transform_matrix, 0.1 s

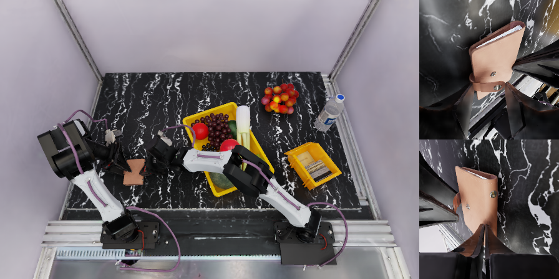R 229 289 28, 25 71 -66, 1 -69 -73, 0. L 235 361 29, -1 -67 -74, 3 -74 67, 40. Camera -172 14 963, 50 1 -86, 0 -100 -1
right matrix: 0.969 0.014 0.245 0.229 -0.169 -0.687 0.707 0.289 0.179 -0.727 -0.663 0.028; gripper: 0.000
left matrix: 1.000 0.026 -0.015 0.235 0.009 -0.738 -0.675 0.361 -0.028 0.675 -0.738 0.029; gripper: 0.040

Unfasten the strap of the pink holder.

right matrix: 0.972 0.002 0.234 0.227 -0.163 -0.712 0.683 0.283 0.168 -0.702 -0.692 0.014
left matrix: 1.000 0.011 0.001 0.238 0.008 -0.702 -0.713 0.357 -0.007 0.713 -0.702 0.029; gripper: 0.029
